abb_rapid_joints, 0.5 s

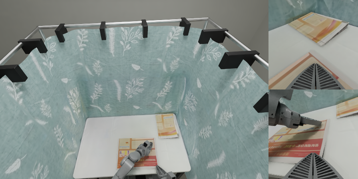R joints -143 -4 4 -145 15 -13 17, 290 -136 22, 82 34 -45, 22 -93 -30, 0. L joints 66 16 37 -126 -10 65 -5, 491 -117 18, 57 -55 -61, -72 -69 -5, 0. Camera -44 45 1291, 70 -3 -71, -6 -100 -2
T_ROB_R: MoveAbsJ [-143.3,-4.4,4.0,-144.6,14.9,-13.0,16.6], vmax, fine, tool0;
T_ROB_R: g_MoveTo 0.0;
T_ROB_L: MoveAbsJ [66.3,15.8,37.0,-125.6,-9.7,65.3,-5.4], vmax, fine, tool0;
T_ROB_L: g_MoveTo 0.0;

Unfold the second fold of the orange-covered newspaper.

T_ROB_R: MoveAbsJ [-143.5,-4.4,4.1,-144.4,14.7,-13.4,16.3], vmax, fine, tool0;
T_ROB_L: MoveAbsJ [59.1,15.4,35.5,-120.1,-11.2,65.8,-9.6], vmax, fine, tool0;
